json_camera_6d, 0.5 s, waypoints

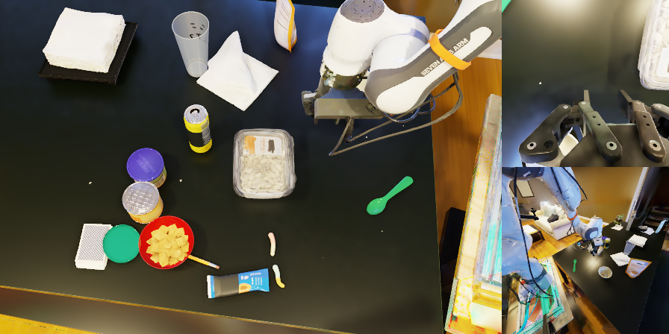R 178 -114 1053, -2 45 89, -100 1 -3, 44. Camera 1011, 1 -46 -89
{"arm": {"position": [0.178, -0.114, 1.053], "rotation": [0.020, 0.893, -0.450, -0.999, 0.007, -0.031], "gripper": 0.044}}

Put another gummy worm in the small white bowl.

{"arm": {"position": [0.088, 0.061, 0.973], "rotation": [0.019, 0.890, -0.456, -1.000, 0.014, -0.015], "gripper": 0.044}}
